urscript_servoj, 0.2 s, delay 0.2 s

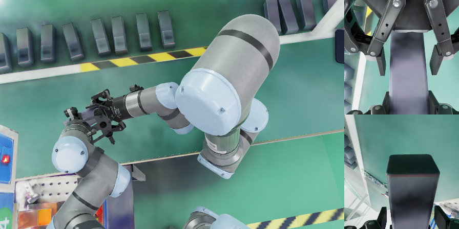R joints 81 -77 155 -220 -58 -241, 458 -53 151, 75 43 -51, -67 52 -53, 66. L joints -98 -90 -130 -21 74 115, 475 -16 167, 41 -33 -85, -68 52 -53, 50. Camera 107 63 1045, 12 -25 -96, -90 -44 0
servoj([1.4120, -1.3491, 2.7004, -3.8402, -1.0039, -4.2127]) # right
rq_move(62) # right
servoj([-1.7093, -1.5750, -2.2761, -0.3746, 1.2914, 2.0131]) # left
rq_move(110) # left

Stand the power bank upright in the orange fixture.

servoj([1.4465, -1.6460, 2.7087, -3.4619, -1.1621, -4.0402]) # right
rq_move(51) # right
servoj([-1.6464, -1.5583, -2.2789, -0.3845, 1.2887, 2.0798]) # left
rq_move(225) # left
